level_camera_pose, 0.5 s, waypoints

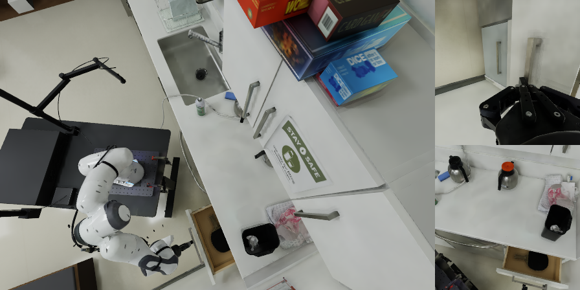R -175 1413 -219, 62 74 27, 67 -67 32, 0. Camera 1296, 0 95 31, 100 0 0
R456853195562574527567433532000

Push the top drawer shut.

R474856202561574527568433529000
